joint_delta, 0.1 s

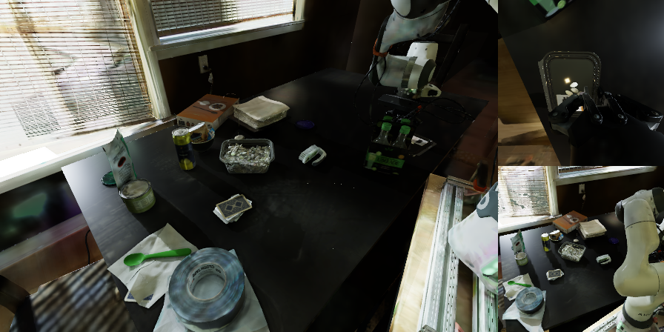R joints -27 56 -38 -105 49 142 17, 248 -555 15, -7 0 -100, 94 -33 -6, 28. Camera 205 496 530, 49 -63 -60, -80 -60 -3

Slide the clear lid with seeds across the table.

R496456497413511523466501
